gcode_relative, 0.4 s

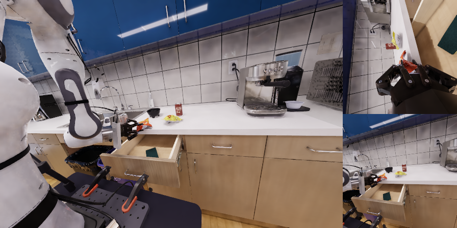R 489 63 211, 83 -52 -21, -18 11 -98, 36. Camera -11 -343 464, 89 33 -30, 30 -94 -14

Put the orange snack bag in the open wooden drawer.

G91 G1 X-1.8 Y0.3 Z16.2 A0.7 B0.3 C-0.8 S36.5
